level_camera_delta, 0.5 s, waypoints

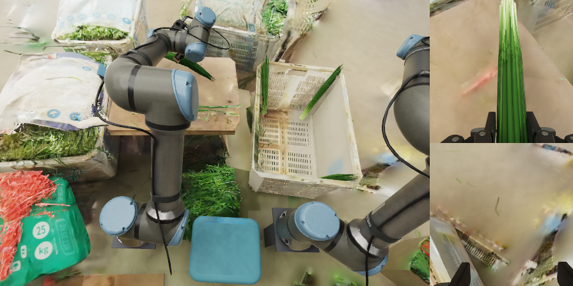R 855 733 663, 17 95 24, 81 0 -58, 87. L -155 823 888, -45 86 25, 49 1 87, 34. Camera 956, 2 89 46, 100 -2 0

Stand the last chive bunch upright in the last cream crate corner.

R500500500500500500501 L668437376485567486499
